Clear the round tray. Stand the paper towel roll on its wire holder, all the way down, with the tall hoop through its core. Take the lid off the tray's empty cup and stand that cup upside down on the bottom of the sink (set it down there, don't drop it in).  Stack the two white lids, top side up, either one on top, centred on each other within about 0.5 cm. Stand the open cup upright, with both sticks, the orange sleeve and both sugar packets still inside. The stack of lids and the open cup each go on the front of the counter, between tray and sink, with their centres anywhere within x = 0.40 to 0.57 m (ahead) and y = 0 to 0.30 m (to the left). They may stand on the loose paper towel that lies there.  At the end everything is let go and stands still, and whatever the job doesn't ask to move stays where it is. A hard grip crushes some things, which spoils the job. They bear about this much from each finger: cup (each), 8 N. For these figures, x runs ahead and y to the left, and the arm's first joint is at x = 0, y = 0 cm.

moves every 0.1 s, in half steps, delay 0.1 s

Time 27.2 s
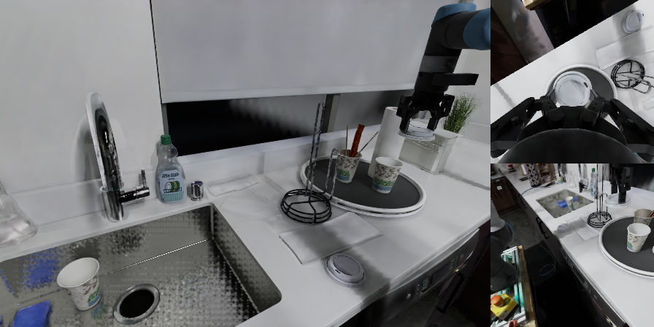C524 R629547420504600503400504496071

hold
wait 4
R487508496
R446536482
R388578459
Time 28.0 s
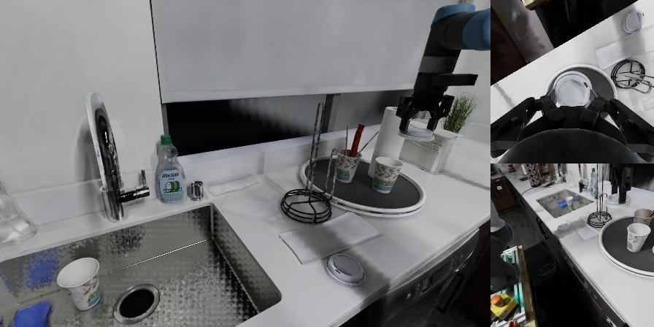C524 R628547420504600503400504496071

R325628423498500502500
R344614426
R307644388499500504500
R355610406
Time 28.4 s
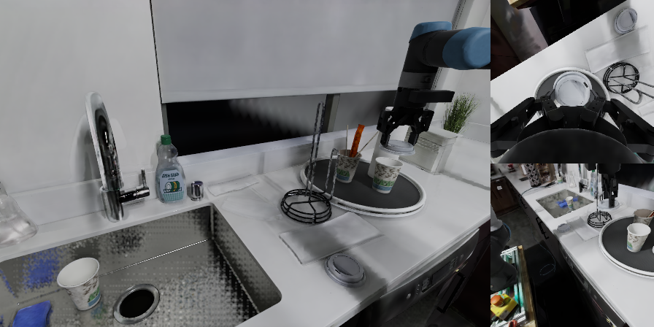C524 R610560413504600503400504496071

R322642363499500504500
R364610386
R336640336497500505500
R377608366
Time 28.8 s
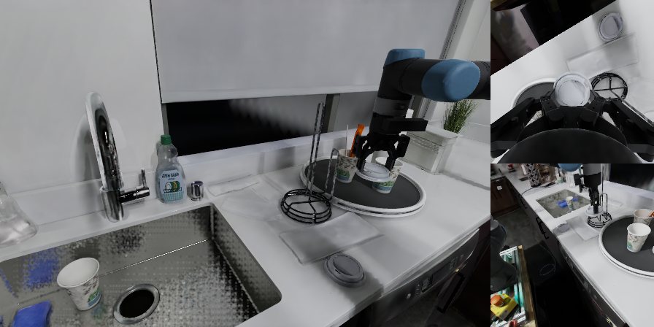C524 R593573401502600503400502496071

R359632318
R397600355
R391618315
R397622294496500503500
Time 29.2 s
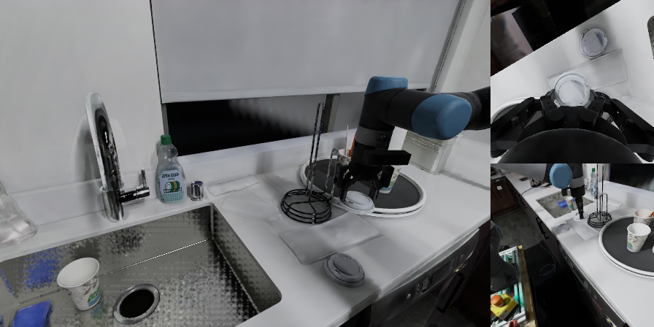C524 R576589381501600502400501496071

R422598330
R436592332
R456570365
R472548403
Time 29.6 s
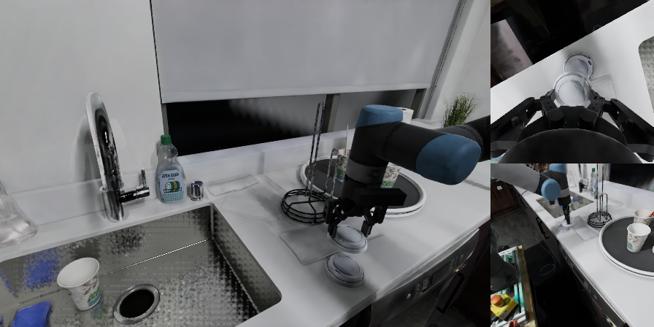C524 R566601361500600501400500496071

R485530436
R494516462
R498508478
R500504486
